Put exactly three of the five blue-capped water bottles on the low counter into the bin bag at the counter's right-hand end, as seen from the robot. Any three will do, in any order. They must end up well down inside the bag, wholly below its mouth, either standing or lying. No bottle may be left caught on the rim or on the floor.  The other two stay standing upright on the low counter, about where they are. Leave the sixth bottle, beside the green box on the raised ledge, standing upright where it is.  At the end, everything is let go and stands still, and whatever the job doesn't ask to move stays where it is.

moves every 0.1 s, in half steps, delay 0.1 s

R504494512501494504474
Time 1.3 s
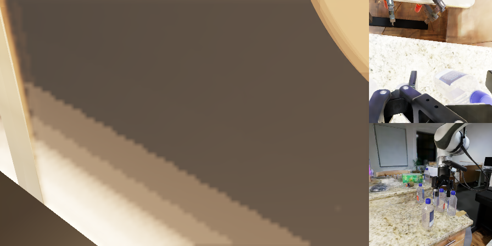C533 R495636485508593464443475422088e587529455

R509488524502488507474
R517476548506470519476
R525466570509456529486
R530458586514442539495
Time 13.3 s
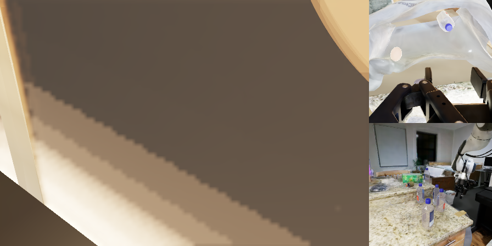C533 R516667575485597481565495424055e552539490

R480304472488502515500
R449318464488502515506
R423332454489500513506
R382382438490500511506
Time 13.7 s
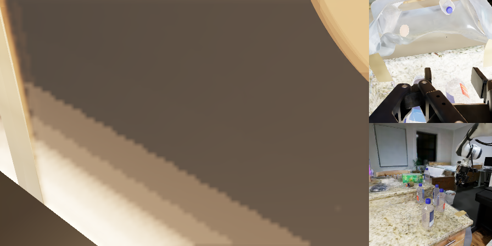C533 R513639574477595479565499424059e565533482

R352426426490498509500
R344474419491498508500
R344502419489500509500
R366514435491502508500
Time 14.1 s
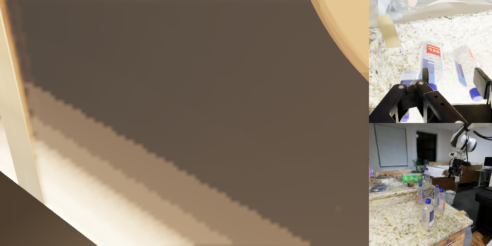C533 R493626565473593477566500424062e566532479

R387516453491502508500
R417512470494502506500
R438506479494502504500
R458500486494504504500
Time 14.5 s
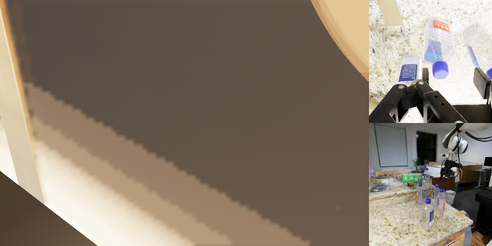C533 R478629558471592475566500425062e561532479

R470496490494504504500
R478496490496504505500
R480496491496502505500
R480496489494502504500
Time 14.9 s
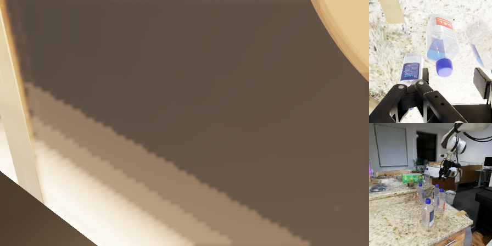C533 R476629558471593475566500425062e560533479

R481496487494502504500
R485498488494502504500
R490500492
R497500497
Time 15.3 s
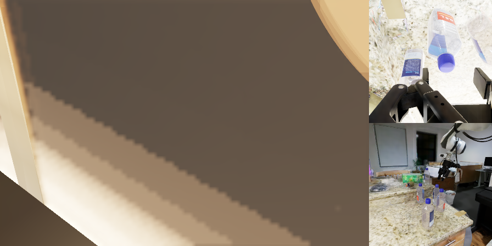C533 R474629557469591474565500424062e559533479

hold
hold
hold
hold
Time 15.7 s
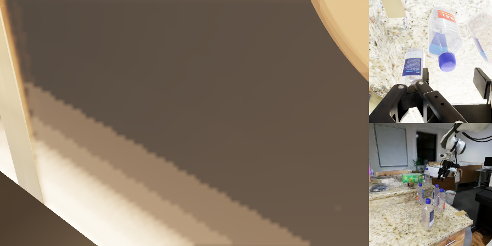C533 R474629557469591474564500423062e559533479

hold
hold
hold
R497510497
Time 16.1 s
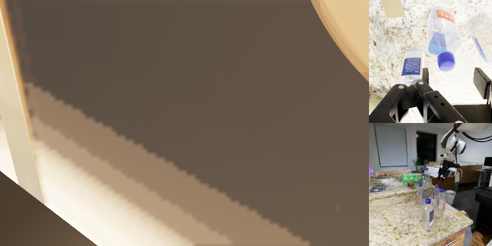C533 R474629557469591473564500424062e559533479

R494520494
R486542485
R481562481
R479572480
R481574481
